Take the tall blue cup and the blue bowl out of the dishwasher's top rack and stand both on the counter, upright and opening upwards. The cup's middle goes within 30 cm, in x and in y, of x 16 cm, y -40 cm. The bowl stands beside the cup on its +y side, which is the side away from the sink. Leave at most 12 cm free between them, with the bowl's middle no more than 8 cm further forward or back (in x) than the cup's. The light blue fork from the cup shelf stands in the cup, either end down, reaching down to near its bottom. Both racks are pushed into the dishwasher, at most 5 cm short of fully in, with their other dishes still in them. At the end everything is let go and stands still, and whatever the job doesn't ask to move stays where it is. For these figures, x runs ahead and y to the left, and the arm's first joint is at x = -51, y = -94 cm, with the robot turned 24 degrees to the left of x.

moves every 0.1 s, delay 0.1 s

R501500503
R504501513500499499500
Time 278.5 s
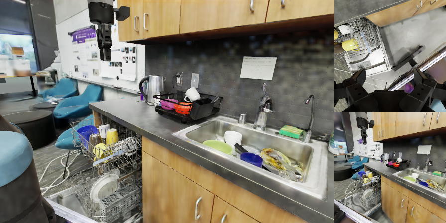C516 R449502400500600503548502412085

R507503528499498499500
R509506545499497498500
R508511561498496498500
R503518576498495497500
R496527590498495496500
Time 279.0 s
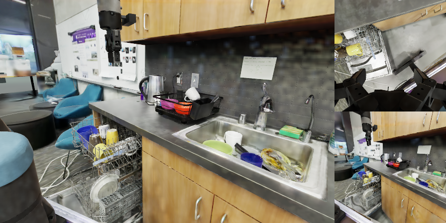C516 R451504418503600502552500414085

R484537601499495496500
R470548609499494495500
R453560613500493495500
R437572612500493495500
R420582607501493495500
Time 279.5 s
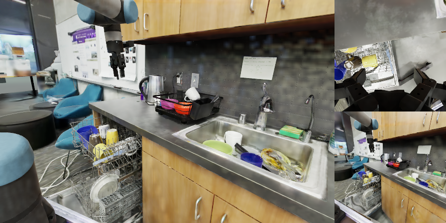C516 R439523464510599502559496419085

R444556565500496497500
R435562557501496497500
R423572554501496497500
R429564548501496497500
R429564536501496497500
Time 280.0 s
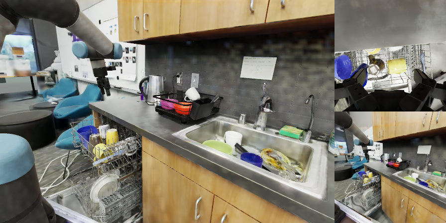C516 R406554498515599505565494424085

R421571530502496497500
R395594533503494496500
R406584519503495497500
R421572509502496498500
R441556503501498499500
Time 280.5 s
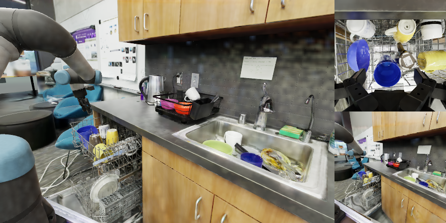C516 R369586510519598511570494429085

R464536500
R484518498
R496507498
R500503499
R500503499
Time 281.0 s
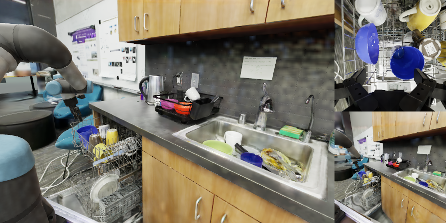C516 R357598510520597512571494429085

R500503499
R500503498
R500502499
R500502499
hold
hold
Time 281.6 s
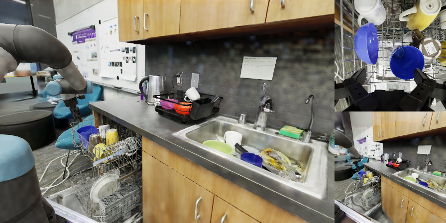C516 R357598510520597511571494429085

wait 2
R501506500500499500460
R502512501500499500460
R503516501500499500460
R504517502500500501462
R505516502500500501478
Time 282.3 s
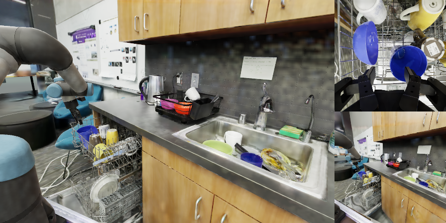C516 R357602510520597512571494430048

R505515502500500501486
R504513501
R504512501
R503509501
R503508501
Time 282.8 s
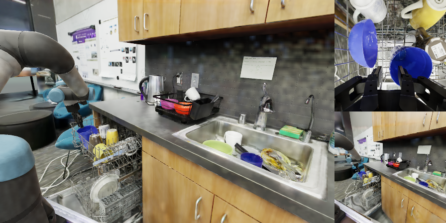C516 R358608511519597512572494430030

R503508501
R503509501
R503508501
R503507501
R503507501
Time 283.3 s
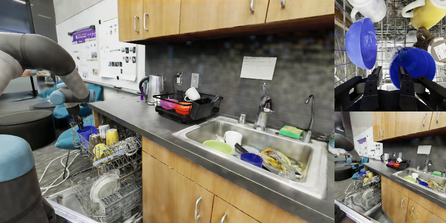C516 R359611511519597512572494430030

R503507501
R502506501
R503505501
R502504501
R502504502
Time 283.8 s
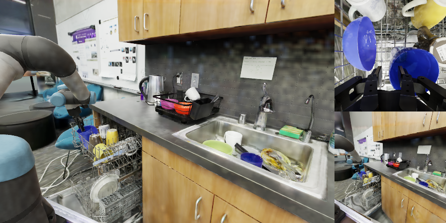C516 R359614511519597512572494430030

R502504502
R502503502
R502502502
R502502502
R502503502
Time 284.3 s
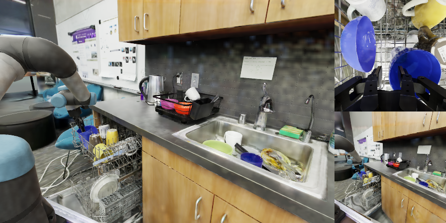C516 R359615511519597512572494430030

R502502502
R502502502
R502502502
R502502502
R501501502
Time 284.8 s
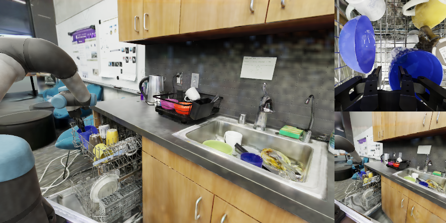C516 R360617512519597512572494430030

R501501502501501501470
R501502502501501501470
R502501501500500501471
R502500501500500500487
R501500501500500500495
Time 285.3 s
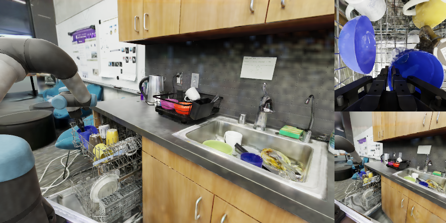C516 R360617512519598512571495430005

R501500501500500500495
R501500500500500500495
hold
R500491500
R500482499
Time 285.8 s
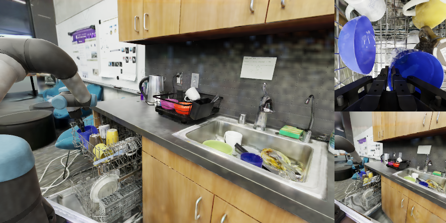C516 R360617512519597512571495430005

R499463498
R498449497
R497437497
R497435496
R500433495
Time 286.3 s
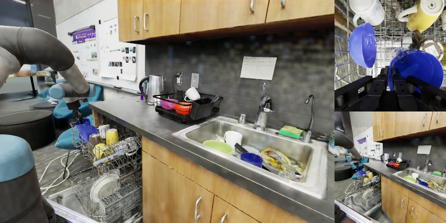C516 R360600510519598511571494430005

R503433494500500501496
R510434491499500502496
R516436489498500503496
R524439485498500503496
R528442484497500503496
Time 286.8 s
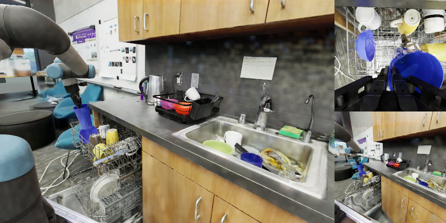C516 R363574506517598509571494430005

R530444482497500503496
R530445482496500503496
R531444481497501503496
R531444481496501503496
R521461488498500503496
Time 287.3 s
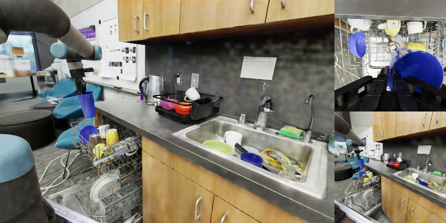C516 R376552498513599502572492431005

R509479495
R501494500
R501494500
R501494501
R501494500
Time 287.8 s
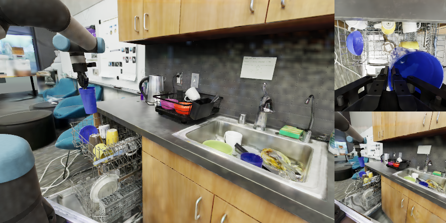C516 R380546496511599500572492431005

R501496500
R501497500
hold
hold
hold
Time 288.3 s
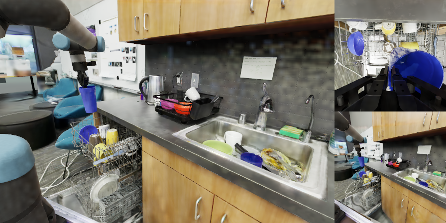C516 R380544496511599501572493431005

hold
R515501505
R554504516498500500496
R606509527497500501496
R647514529495500502496
R605512517497500502496
R604512508496500502496
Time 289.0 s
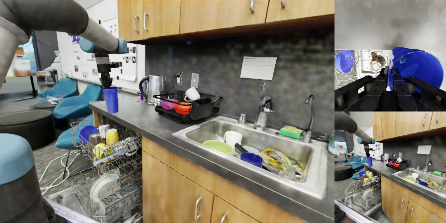C516 R417546504510600498572491431005

R598513501497500503496
R603512500497501503496
R548509498
R512506500
R500505500
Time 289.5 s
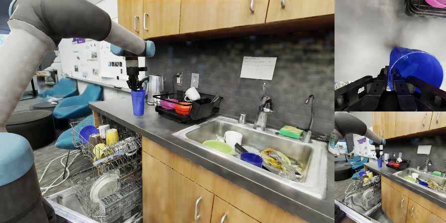C516 R451549505507600495572492431005

R499505500
R499505500
R499505500
R499503500
R499502500
hold
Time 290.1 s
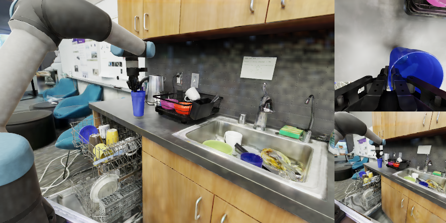C516 R451550505506600494572491431005

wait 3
R500501500
R500502500
R500503500
R500504500
R500503500
R500502500
R500502500
R500502500
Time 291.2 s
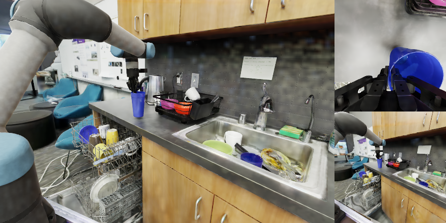C516 R451551505506600494572491431005

R500502500
hold
R500502500
hold
R500502500
R500502500
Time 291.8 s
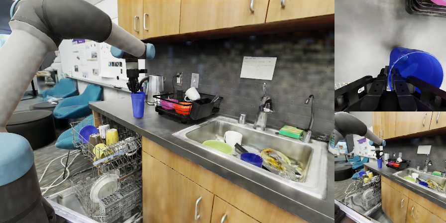C516 R451552505506600494572491431005

R500502500
hold
R500502500
hold
R500502500
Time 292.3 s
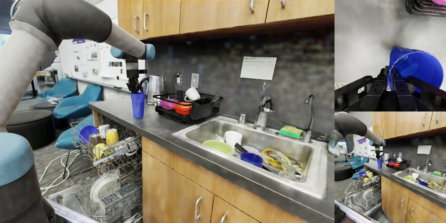C516 R451553505506600494572491431005

hold
R500502500
hold
R500502500
hold
R500502500
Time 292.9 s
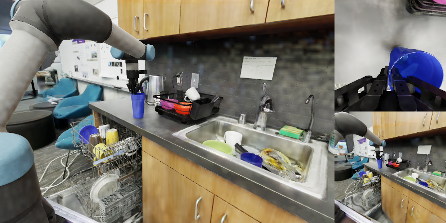C516 R451553505506600494572491431005

R500500500
hold
R500499499
hold
R500499500500500500526
R500498500500500500526
R500497500500500500526
R500496500500500500514
R497474498501501500500
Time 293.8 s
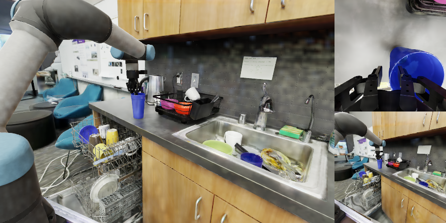C516 R451553505506600494572491431030

R494452497502502501500
R480440490507506502500
R468445484511509503500
R458449478515512503500
R457449479515513503500
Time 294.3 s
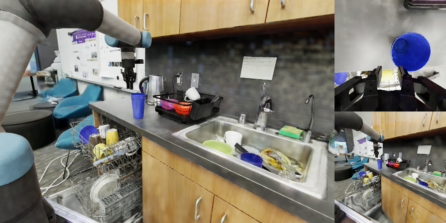C516 R443536501503600501566499425030

R457450478515513504500
R457451478515513504500
R457452477515512504500
R457452477515513504500
R472467485509508503500
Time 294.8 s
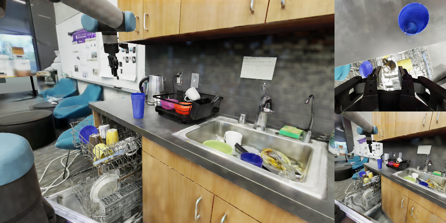C516 R424516491500597523549520415030

R488483493504503501500
R499496499
R500497499
R500497500
R500496500
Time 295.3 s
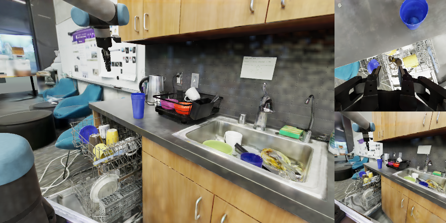C516 R419511488499596528545526414030

R500497500
R500498500
hold
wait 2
R500501503501501500500
R498508511502502499500
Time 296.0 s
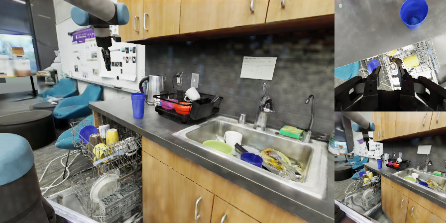C516 R419510488499596529545526415030

R494519522503503499500
R490532534504505499500
R485544543505506499500
R480554550506508499500
R474563553507509499500
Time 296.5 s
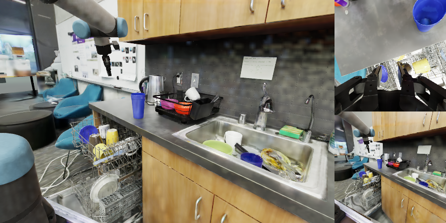C516 R415520501503593536540532414030

R468571553509510500500
R462577551510510500500
R457583547511510501500
R452586541511511502500
R450587532512511504500
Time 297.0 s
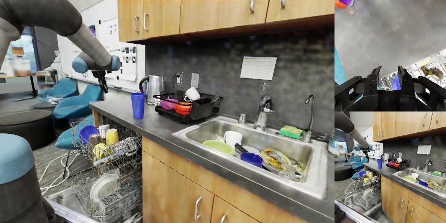C516 R399550524509586550527546415030

R448587523512511505500
R449584514512510506500
R450581506512509506500
R454574498511508506500
R459569492510508506500
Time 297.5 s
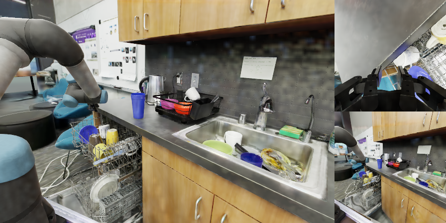C516 R376585533512575565509564424030

R465560489508507506500
R472551488506505506500
R479539489504503504500
R487527491502502502500
R494516494
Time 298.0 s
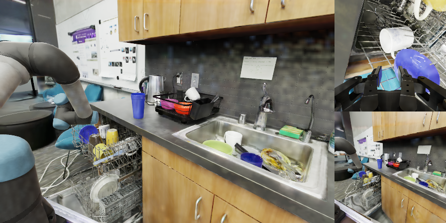C516 R363605529511568573497573432030

R499509497
R501507498
R501507498
R500505498
R500504499
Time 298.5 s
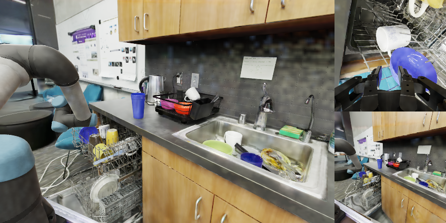C516 R362607528512568573497573432030

R500502499
hold
hold
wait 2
R501503505
R502507509
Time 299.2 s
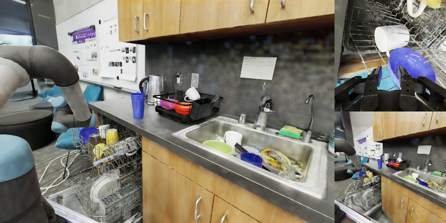C516 R362608528512568572497573432030

R503511513
R503512512
R503511512501500501500
R502510510
R503509510
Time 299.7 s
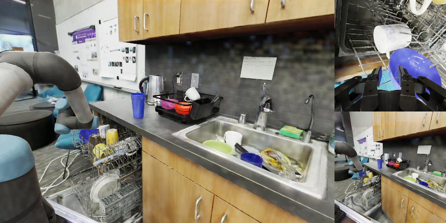C516 R362612533511568573496573432030

R502507509
R503507508
R502507507
R502507507
R502506507
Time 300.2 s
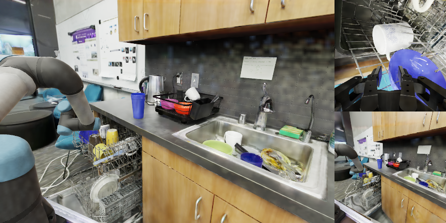C516 R363615536511567573496574433030

R502505506
R502505505
R502505504
R502505504
R502504504
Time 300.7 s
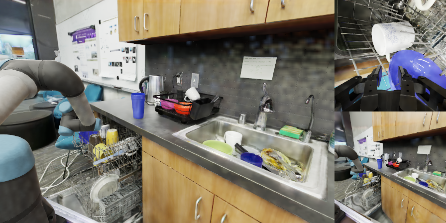C516 R363617538511567573496574433030

R502504504
R502503504
R502503503
R501503503
R501503503
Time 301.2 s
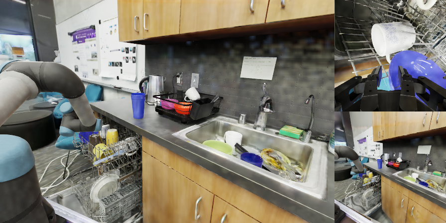C516 R364618539511567573496574433030

R501503503
R502503503
R502503503
R502503503
R501503503
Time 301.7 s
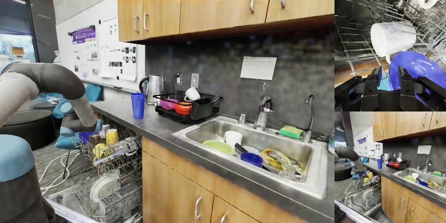C516 R364619540511567573496574433030

R501503503
R501502502
R502502502500501500470
R502502502500501500470
R502502502500500500471
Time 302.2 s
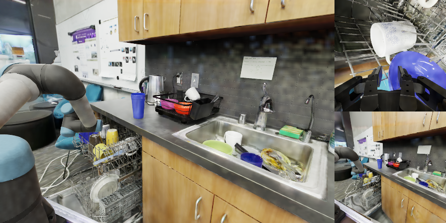C516 R364620541511567573496574433022

R501502500499500500486
R501502500499500500493
R501502500499500500493
R501502500500500499493
hold
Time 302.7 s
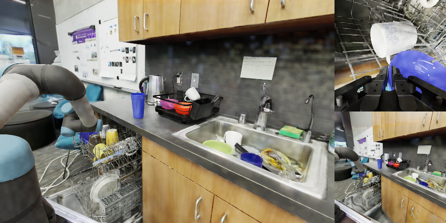C516 R364620542511568573495574432007

hold
R501502499
R500502499
R500493497
R499485495
R498466490
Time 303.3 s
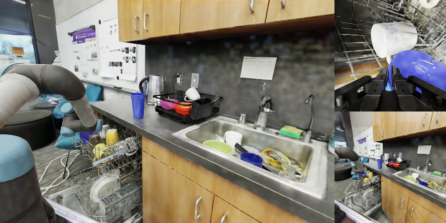C516 R364619541512567573496574433007

R496453488
R495440486
R495437487500499499494
R499434487497498495494
R502434488495496491494
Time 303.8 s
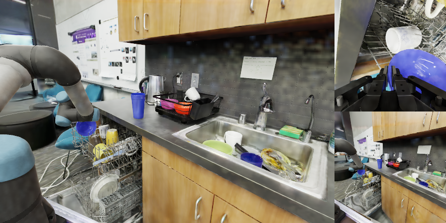C516 R363599535512569572497572431007

R507442491493495486494
R510449494492494484494
R512455496491494483494
R512455496492494483494
R512455496492494483494
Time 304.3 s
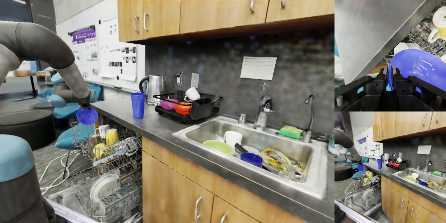C516 R367578531523574563518561423007

R512455496492494483494
R512454497491494483494
R511455497492494483494
R512454496492494483494
R512454496492494483494
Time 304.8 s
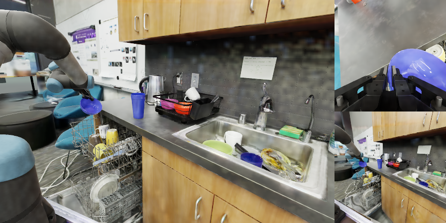C516 R374562529538575555540541418007

R507467498495496489494
R502481500498498495494
R498491500
R498492500
R498492500
